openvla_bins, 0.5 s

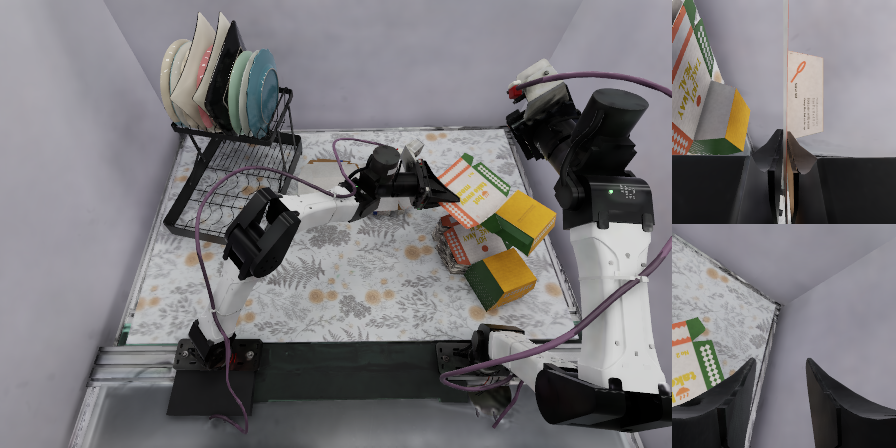R 357 -187 607, -2 -71 70, 75 -47 -45, 38. L 268 -61 772, 99 -3 12, 10 -45 -89, 2. Camera 849, -2 -52 -86

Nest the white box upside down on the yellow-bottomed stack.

128 128 128 125 42 211 104 148 138 139 130 145 155 0
